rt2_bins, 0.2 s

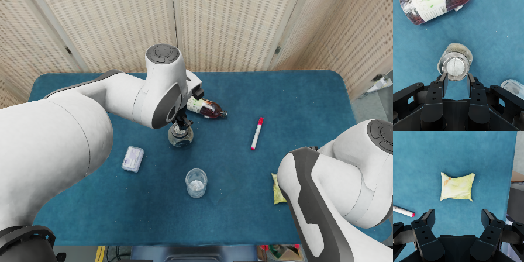R 332 -319 201, -1 0 -100, -100 -4 1, 70. L 522 54 165, -2 -3 -100, -71 -71 3, 30. Camera 187 -13 879, 39 1 -92, 2 -100 0

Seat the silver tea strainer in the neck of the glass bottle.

0 128 128 128 128 128 128 45 128 128 123 129 128 129 164
